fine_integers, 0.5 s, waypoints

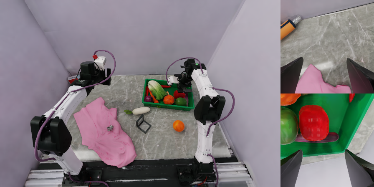R 521 -331 128, 27 15 -95, 96 6 28, 84. L 524 216 241, 87 -20 -45, -24 -97 -5, 85. Camera -73 5 823, 62 -3 -79, -4 -100 1
52146,-33138,12827,20364,22200,4468,8423,52392,21587,24096,25786,-3566,15940,8540

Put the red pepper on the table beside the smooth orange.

52420,-32801,5332,21565,20761,4392,8504,52393,21583,24107,25773,-3571,15954,8540
